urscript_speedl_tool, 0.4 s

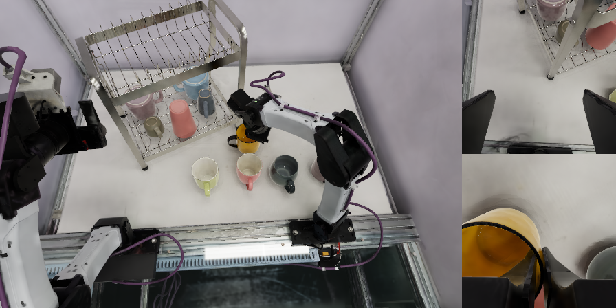R 106 775 482, 28 85 44, 90 -7 -43, 7. L -337 490 324, -9 52 85, 100 0 10, 90. Camera 857, 0 88 47, 100 0 0

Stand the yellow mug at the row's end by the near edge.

speedl(in_tool([0.019, -0.011, -0.020, 0.05, 0.03, 0.04]), a=5) # right
rq_move(255) # right
speedl(in_tool([0.000, 0.000, 0.000, 0.00, 0.00, 0.00]), a=5) # left
rq_move(0) # left
